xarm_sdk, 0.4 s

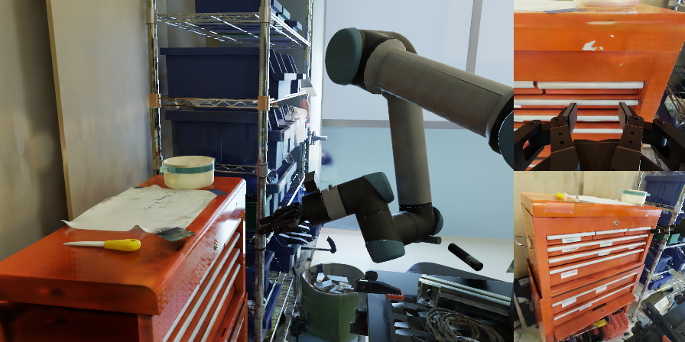R 592 -131 233, 92 9 -38, 10 -100 1, 49. Camera 370 791 581, 25 -94 -22, -97 -25 0
arm.set_servo_cartesian([592.2, -131.1, 232.5, 178.9, -67.8, 6.5])
arm.set_gripper_position(490)

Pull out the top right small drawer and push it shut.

arm.set_servo_cartesian([575.2, -132.7, 241.8, 180.8, -67.6, 4.5])
arm.set_gripper_position(850)
